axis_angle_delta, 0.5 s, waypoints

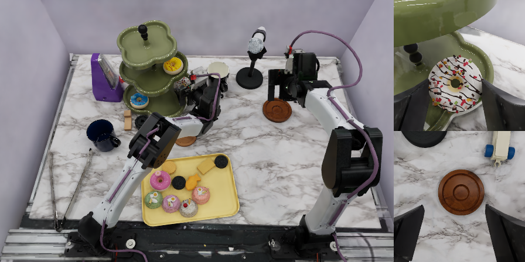R 477 -275 133, 71 4 -70, 6 -100 0, 86. L 569 71 56, 81 58 -1, 58 -81 -1, 65. Camera -165 16 955, 51 0 -86, 1 -100 0

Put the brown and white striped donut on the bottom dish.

right position: 0.0 0.0 0.0; rotation: 0.38 -0.25 -0.89 0.1
left position: 0.7 -0.1 -0.5; rotation: -0.53 -0.26 -0.81 1.3; gripper: 2.5
